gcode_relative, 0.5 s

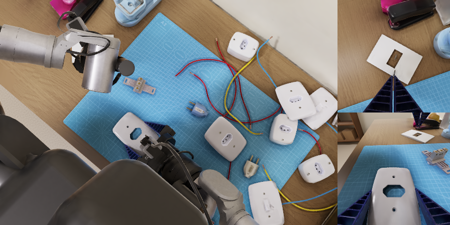R 197 139 10, 1 91 -42, 100 -1 1, 84. L 295 373 59, 15 45 -88, 95 -31 1, 5. Camera 152 -17 1127, 14 11 -98, 64 -77 0

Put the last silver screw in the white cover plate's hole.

T1 G91 G1 X0.0 Y0.0 Z0.0 A0.0 B0.0 C0.0 S68.5
T2 G91 G1 X0.6 Y13.9 Z-4.3 A1.1 B-0.3 C-0.3 S0.0
